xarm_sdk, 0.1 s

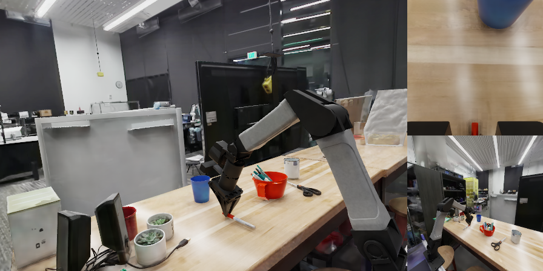R 433 13 20, 48 0 -88, 0 -100 0, 10. Camera -85 522 381, 77 -63 -12, -64 -76 -7
arm.set_servo_cartesian([433.3, 12.7, 20.1, 179.8, -28.5, 0.0])
arm.set_gripper_position(117)

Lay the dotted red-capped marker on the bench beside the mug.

arm.set_servo_cartesian([431.7, 14.4, 16.6, 180.1, -29.1, -0.5])
arm.set_gripper_position(0)
